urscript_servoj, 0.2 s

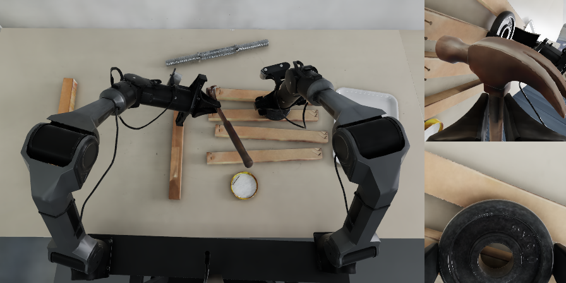R joints 14 118 -75 4 40 -4, 411 -198 36, 18 5 -98, 27 -96 -1, 95. L joints -18 117 -71 -81 58 14, 365 -7 133, 4 -88 -48, 38 -43 82, 13. Camera 1 4 851, 34 -1 -94, -2 -100 0
servoj([0.2503, 2.0604, -1.3126, 0.0624, 0.6938, -0.0673]) # right
rq_move(27) # right
servoj([-0.3120, 2.0371, -1.2479, -1.4099, 1.0066, 0.2421]) # left
rq_move(224) # left

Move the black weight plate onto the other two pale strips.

servoj([0.2430, 2.0571, -1.3162, 0.0603, 0.6554, -0.0652]) # right
rq_move(76) # right
rq_move(255) # left
